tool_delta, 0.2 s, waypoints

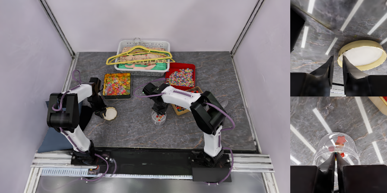R 44 941 430, 13 97 22, 87 0 -50, 2. L -292 970 441, 0 100 0, 91 1 42, 15. Camera 989, -4 87 50, 100 4 0

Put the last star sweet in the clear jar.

R502498498501500500509 L499500500501500500499
